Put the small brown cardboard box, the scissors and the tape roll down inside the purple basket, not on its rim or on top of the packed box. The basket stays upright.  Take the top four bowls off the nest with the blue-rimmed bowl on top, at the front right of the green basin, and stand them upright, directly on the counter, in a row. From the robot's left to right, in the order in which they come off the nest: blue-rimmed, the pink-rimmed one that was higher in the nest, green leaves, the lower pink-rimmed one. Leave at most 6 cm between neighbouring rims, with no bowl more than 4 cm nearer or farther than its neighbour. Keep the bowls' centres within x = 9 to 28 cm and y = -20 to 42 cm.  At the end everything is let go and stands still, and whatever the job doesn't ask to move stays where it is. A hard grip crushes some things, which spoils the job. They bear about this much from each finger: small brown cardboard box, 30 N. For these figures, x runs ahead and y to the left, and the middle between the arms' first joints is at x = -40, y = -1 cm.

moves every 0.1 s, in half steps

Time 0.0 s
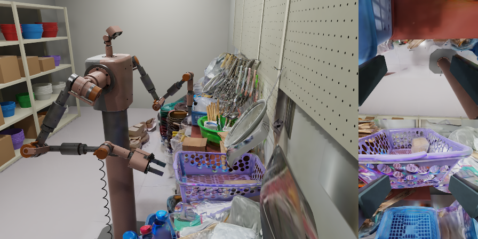C520 R483676541592538492492498400078e332649544 L521671747501600502491502400078e462652760

R503500528500502504460
R505508554503502510460 L496502496
R509508596506504516460 L495502494
R516504621506506518460 L498502496
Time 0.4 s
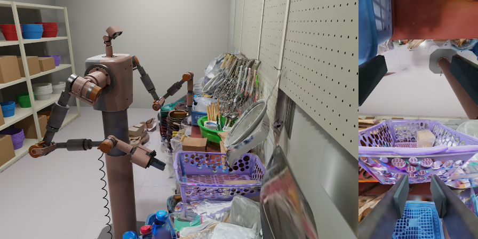C520 R483678553588547490490496401018e335652560 L521671747501600502491502400078e462652760

R520502641508506519471 L498502496
R520502649508506519493
R521500653510506519500
R521500655510506521500e565500592
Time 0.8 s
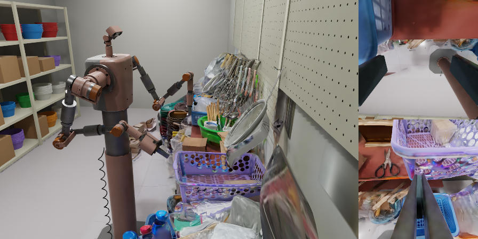C520 R487677581580559487485499401000e347652594 L521671747501600502491502400078e462652760

R521502655508504521500e586538514
R523496653500500520500
R523498653502500522500
R523498651504500522500e675552477
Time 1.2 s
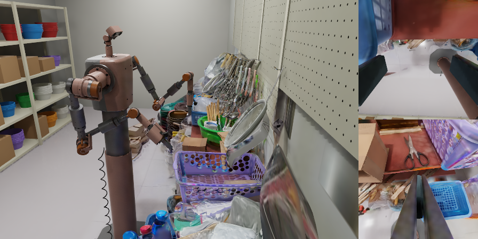C520 R490679610568572487480501402000e368660595 L521671747501600502491502400078e462652760

R520502627501500514500e656536473
R518508607497498506500
R511518593499498506500
R508524588499498506500e601502486
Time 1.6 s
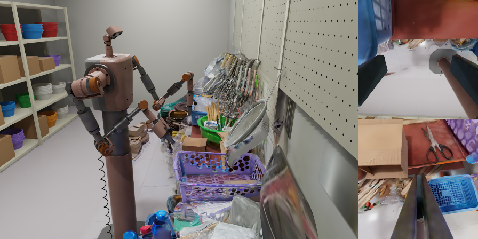C520 R493681631563576487479501402000e392665591 L521671747501600502491502400078e462652760

R512524557e582500480
R515522531
R517522510
R517524504e541502472
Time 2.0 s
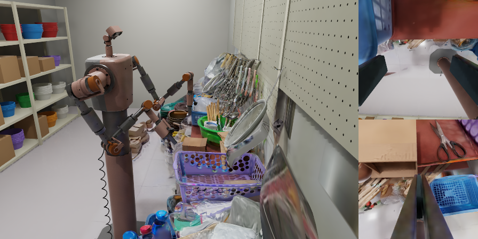C520 R495685636563576487480500402000e402665589 L521671747501600502491502400078e462652760

R508516503e538502474
R504506502
R501502506
R499504506
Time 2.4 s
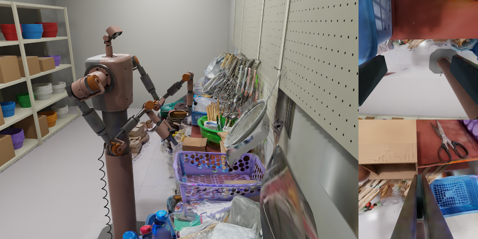C520 R497686636563576487480500402000e406665586 L521671747501600502491502400078e462652760

R498504504
hold
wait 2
R520516502502498502525
R540532502502498502525
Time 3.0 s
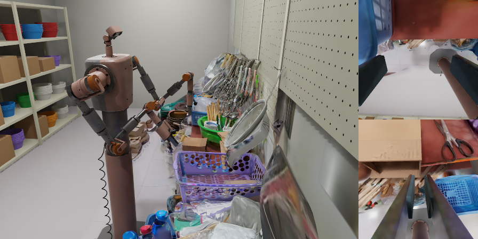C520 R499689637563577488481500402018e408665585 L521671747501600502491502400078e462652760

R550548495500500500513e545498471
R549558489e551498463
R545552488
R537542490
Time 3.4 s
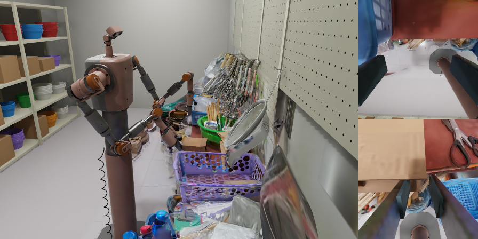C520 R508699635563577488481500402025e415664580 L521671747501600502491502400078e462652760

R525532494
R520524494e532494479
R510512497e528496479
R506502497
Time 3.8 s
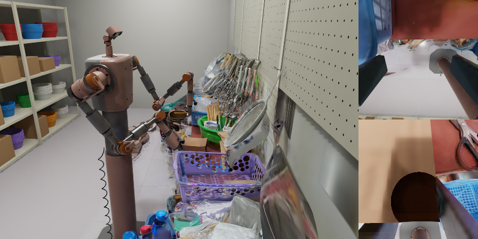C520 R511703635563577488481500402025e419664577 L521671747501600502491502400078e462652760

hold
hold
hold
R500500500500500500480
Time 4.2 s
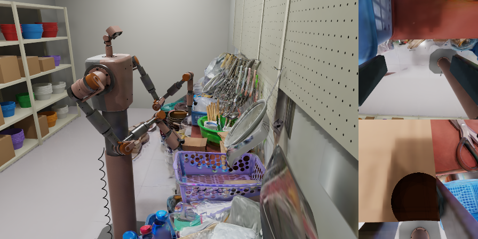C520 R511703635563577488481500402017e419664577 L521671747501600502491502400078e462652760

R500498500500500500480
R500500500500500500495
hold
hold
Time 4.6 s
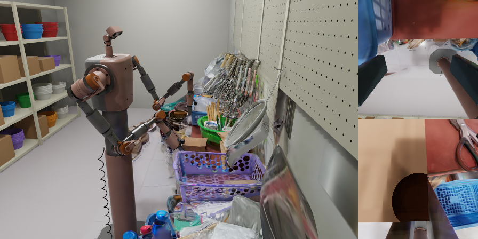C520 R511703635563577488481500402002e419664577 L521671747501600502491502400078e462652760

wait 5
R499484494
R499470488
R498448478
R499432468e531494471
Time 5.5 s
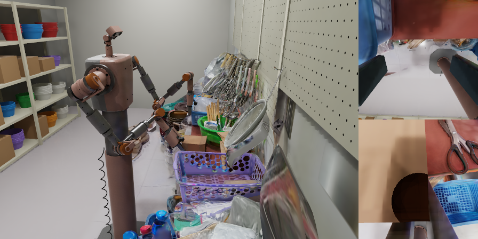C520 R510696632562578488481499402002e421663576 L521671747501600502491502400078e462652760

R498402456e543490466
R501378446
R499372446
R499376448
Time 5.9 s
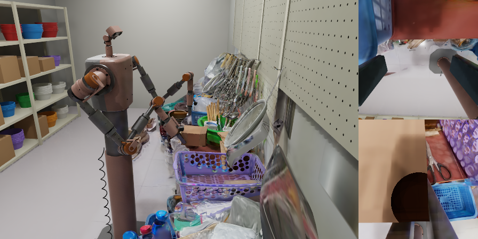C520 R510674621562577487481499402002e429661571 L521671747501600502491502400078e462652760

R500406460
R501430472e547476483
R501464486e533484485
R501486494
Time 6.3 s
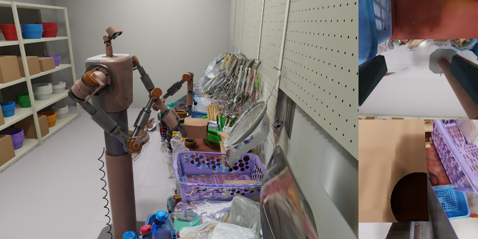C520 R510661616563577487481500402002e437657568 L521671747501600502491502400078e462652760

hold
hold
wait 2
R510500475
R517498450500496500500
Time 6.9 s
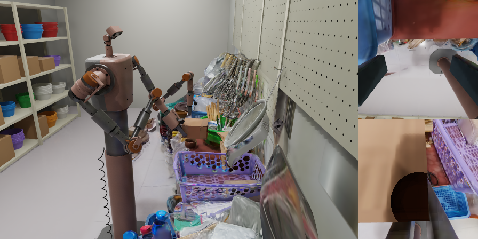C520 R511661613563577488482500402002e437657565 L521671747501600502491502400078e462652760

R530498415500494500500
R538498392500492500500
R544498373500494500500
R547496363500494500500
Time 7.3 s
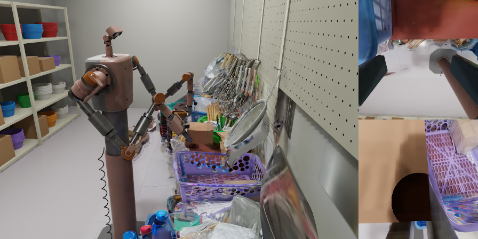C520 R519661592563577492488499401002e435657548 L521671747501600502491502400078e462652760

R549496361500492500500
R547498361502492498500
R547498361502494498500
R547498359500494500500
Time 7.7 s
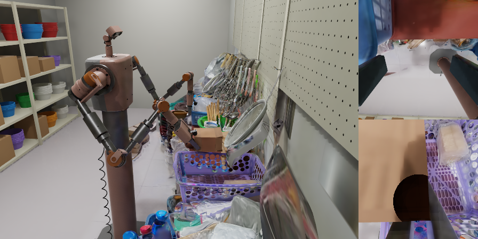C520 R528660565565576497496499400002e431655528 L521671747501600502491502400078e462652760

R551502379500494502500
R556506396500494500500e492482455
R576520436500494500500e513488491
R594532471
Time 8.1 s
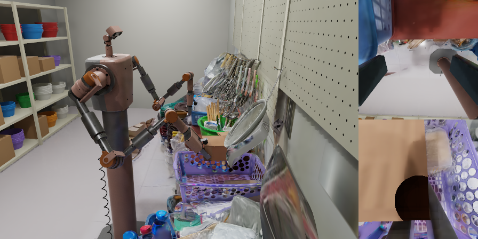C520 R541663548564577500501499400002e430652520 L521671747501600502491502400078e462652760

R580558492502498500500
R556580501
R526604499
R506624501
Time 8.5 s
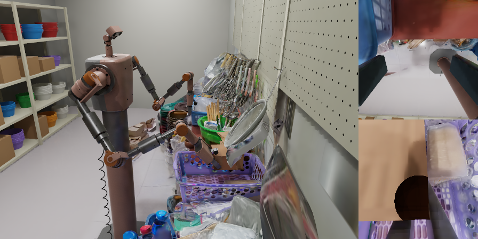C520 R552679548565576501502500400002e431653523 L521671747501600502491502400078e462652760

R496612500
R496592500
R498566500
R498552500
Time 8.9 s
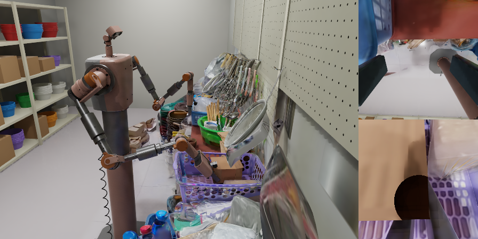C520 R552696548565576501502500400002e426656525 L521671747501600502491502400078e462652760

R498538500
R498530500
R500516500
R500506500
